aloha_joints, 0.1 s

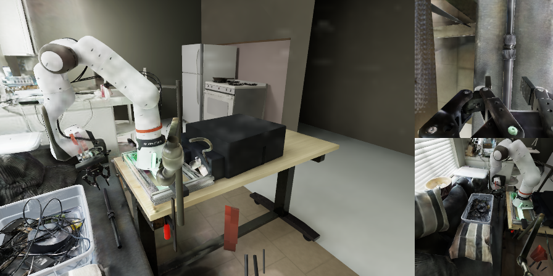R joints -13 47 -18 -141 53 159 12, 205 -208 -146, -26 22 -94, 96 -3 -27, 44. Camera 296 986 496, -50 -80 -33, -85 53 0
[-0.231, 0.821, -0.306, -2.468, 0.925, 2.781, 0.203, 0.50]

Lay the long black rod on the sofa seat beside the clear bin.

[-0.218, 0.800, -0.316, -2.478, 0.911, 2.766, 0.226, 0.50]
